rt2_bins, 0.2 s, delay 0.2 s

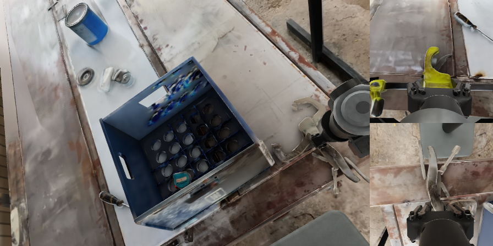R 371 -277 24, 25 11 -96, 4 99 12, 28. L 353 562 40, 54 3 -84, 4 -100 -1, 77. Camera 120 -111 863, 57 16 -81, -40 -81 -44

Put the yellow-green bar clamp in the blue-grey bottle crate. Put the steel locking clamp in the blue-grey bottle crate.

0 128 128 128 128 128 128 255 138 100 164 131 119 107 154
